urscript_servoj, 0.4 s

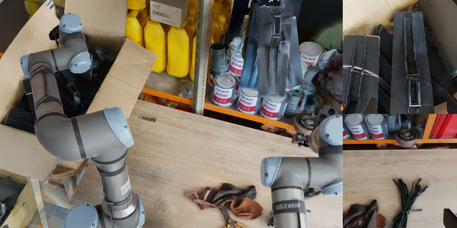R joints -72 -54 -111 -77 82 15, 380 -358 425, 48 1 -88, 1 -100 0, 87. L joints -52 -95 -93 -64 99 -10, 532 602 323, 15 31 -94, 77 -63 -8, 87. Camera -498 -182 1513, 61 21 -77, 32 -95 0
servoj([-1.2598, -0.9490, -1.9454, -1.3411, 1.4273, 0.2684]) # right
rq_move(1) # right
servoj([-0.9082, -1.6575, -1.6168, -1.1187, 1.7257, -0.1831]) # left
rq_move(1) # left

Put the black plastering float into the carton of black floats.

servoj([-0.9095, -1.6578, -1.6232, -1.1127, 1.7261, -0.1846]) # left
rq_move(0) # left
